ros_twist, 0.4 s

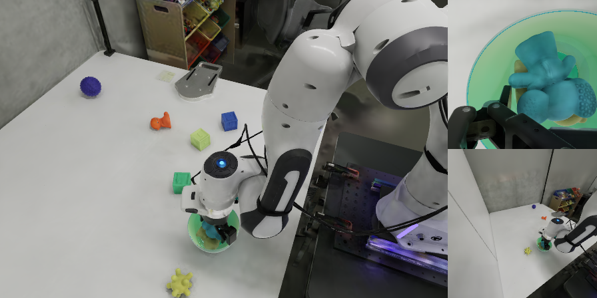R 486 182 52, 8 -2 -100, -90 42 -9, 87. Camera 312 545 889, 24 -61 -76, -93 -36 0

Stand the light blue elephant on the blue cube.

twist: {linear: {x: 0.000, y: 0.000, z: 0.000}, angular: {x: 0.01, y: 0.00, z: 0.00}}
gripper: {position: 0.084}
